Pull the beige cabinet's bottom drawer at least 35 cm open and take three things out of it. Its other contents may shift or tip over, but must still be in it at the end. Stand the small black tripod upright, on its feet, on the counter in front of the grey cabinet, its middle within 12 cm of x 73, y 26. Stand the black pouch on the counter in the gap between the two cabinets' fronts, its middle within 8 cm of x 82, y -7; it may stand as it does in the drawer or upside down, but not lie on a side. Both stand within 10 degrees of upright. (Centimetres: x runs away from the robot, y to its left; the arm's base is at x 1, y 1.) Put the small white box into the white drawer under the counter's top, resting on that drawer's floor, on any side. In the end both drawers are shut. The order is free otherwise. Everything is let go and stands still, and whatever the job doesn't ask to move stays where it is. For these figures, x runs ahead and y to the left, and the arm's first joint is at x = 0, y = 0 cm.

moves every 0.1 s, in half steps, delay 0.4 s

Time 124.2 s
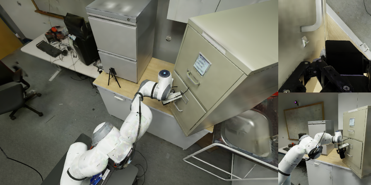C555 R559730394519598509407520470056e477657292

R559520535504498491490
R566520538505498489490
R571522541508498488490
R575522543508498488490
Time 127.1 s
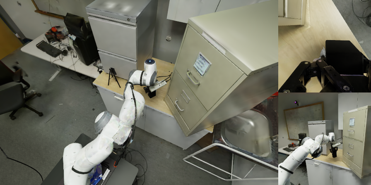C555 R532739421511599498413509451056e474667314

R513578500494498504490e512566521
R513560495e515552510
R505550498
R498546499
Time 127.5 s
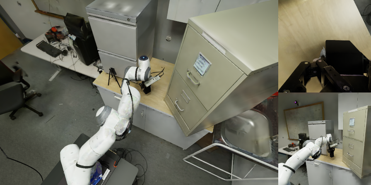C555 R523749435510599496416507446056e470678327

R496546500
R495542502
R496540505
R496534505
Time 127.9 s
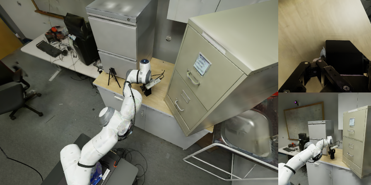C555 R526756435511599495417506444056e472684328

R496530503
R496524503
R496524503e508528502
R496524503499502502527e508528502
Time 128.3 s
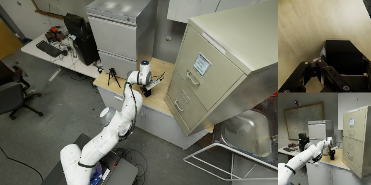C555 R526760435510599495417505444056e472686328

R496524500499504502527
R493524497496506503527
R494524495496506503521
R492520494496504503512
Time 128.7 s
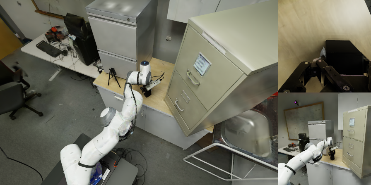C555 R526761435510599495418506444056e472686329

R496514494
R500506496
hold
R501496498
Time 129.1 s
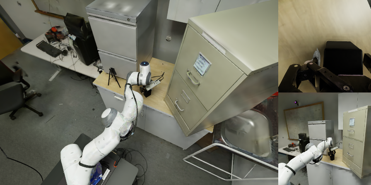C555 R525762436510599495417506444080e473688328

R500496500
hold
hold
hold
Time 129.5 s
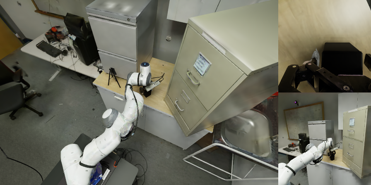C555 R525764435509599494416505445082e474689328

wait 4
R494458499
R489418499
R481382489
R476360482
R462368455
R451384432
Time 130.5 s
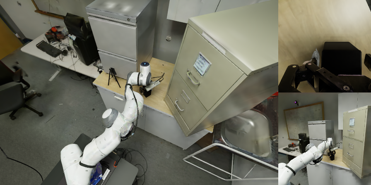C555 R525762435509599494416505445082e473688328

R442404408e536398384
R437418390e534398370
R450450410
R463480434
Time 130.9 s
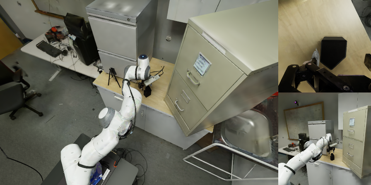C555 R522743434511599495417506445082e472680326

R473504460
R477512478
R480510486
R485504489
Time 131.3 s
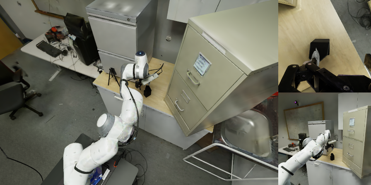C555 R516729424510599496417506445082e476669314

R493500492
R497496496
R499496502
R500498504
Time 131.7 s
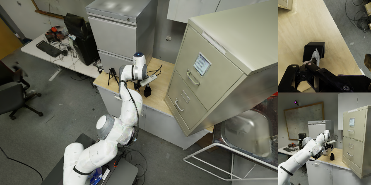C555 R514730421510599493417505445082e476667310

R500500504
R500502504
hold
hold
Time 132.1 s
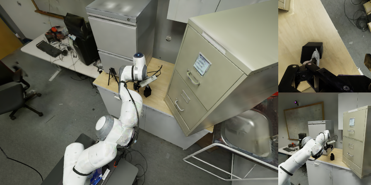C555 R513730420509599494416504445082e476666309

hold
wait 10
R504498502
hold
hold
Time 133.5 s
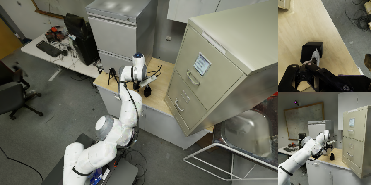C555 R513730420509599494417505445082e476665309

hold
hold
hold
hold
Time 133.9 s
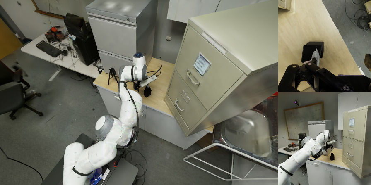C555 R513730420510599495416505445082e476665309

done
